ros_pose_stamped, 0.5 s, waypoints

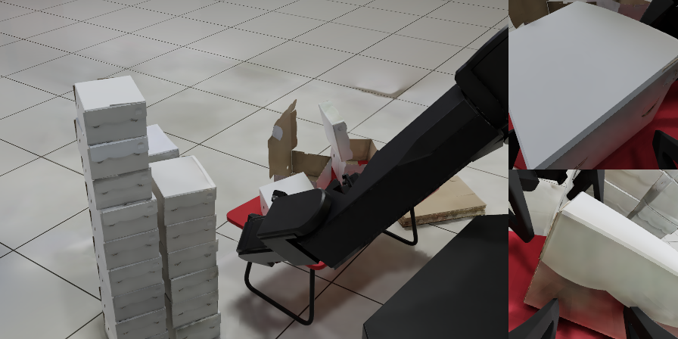R 455 15 49, 56 77 -30, 78 -37 51, 48. L 473 116 46, 32 -90 -29, -94 -33 -1, 98. Camera -272 1057 871, 58 -65 -49, -75 -66 -1
right_pose: {position: {x: 0.4554, y: 0.0152, z: 0.0495}, orientation: {x: -0.587, y: -0.551, z: -0.583, w: 0.111}}
right_gripper: {position: 0.0476}
left_pose: {position: {x: 0.4732, y: 0.1156, z: 0.0462}, orientation: {x: 0.655, y: -0.467, z: 0.487, w: 0.340}}
left_gripper: {position: 0.0977}

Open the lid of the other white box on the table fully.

right_pose: {position: {x: 0.4568, y: 0.0086, z: 0.0464}, orientation: {x: -0.600, y: -0.538, z: -0.581, w: 0.114}}
right_gripper: {position: 0.0438}
left_pose: {position: {x: 0.4754, y: 0.1167, z: 0.0474}, orientation: {x: 0.654, y: -0.466, z: 0.491, w: 0.337}}
left_gripper: {position: 0.0966}
